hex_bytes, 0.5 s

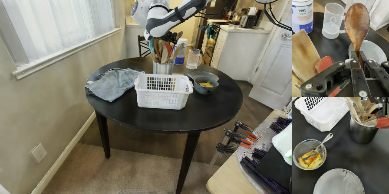R 187 191 941, 71 51 48, 65 -21 -73, 8. Camera 449, 1 55 84, 100 -2 0

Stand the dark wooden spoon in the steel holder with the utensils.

7CB80081281181B7F2FF2
